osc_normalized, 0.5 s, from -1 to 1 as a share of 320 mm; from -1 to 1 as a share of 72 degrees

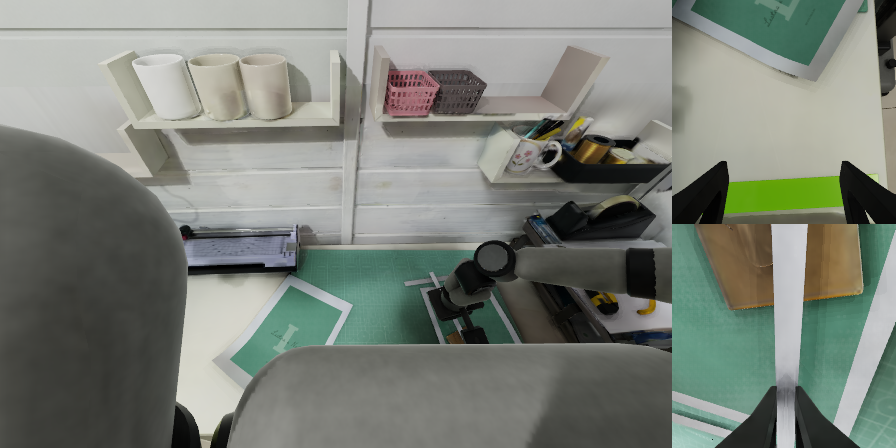R 355 -235 47, 16 -28 -95, -15 94 -30, 9. L 298 428 270, -2 -54 -84, -100 2 1, 60. Base. Camera 62 60 656, 70 -1 -71, -1 -100 0

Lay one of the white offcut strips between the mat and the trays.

[0.077, -0.458, 0.014, -0.164, -0.034, -0.090, 1.00, 0.000, 0.000, 0.000, 0.000, 0.000, 0.000, -0.34, 0.000, 0.000, 0.000]
